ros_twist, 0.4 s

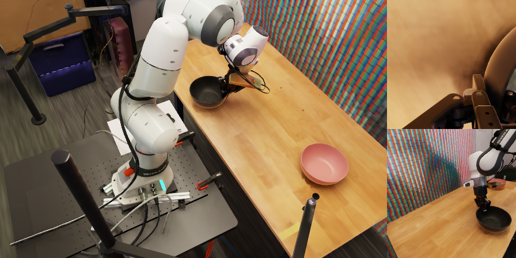R 428 254 34, -29 10 -95, -89 33 31, 6. Camera -118 -618 1079, 25 56 -79, 91 -41 0

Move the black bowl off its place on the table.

twist: {linear: {x: 0.000, y: 0.000, z: 0.000}, angular: {x: 0.00, y: 0.00, z: 0.00}}
gripper: {position: 0.000}
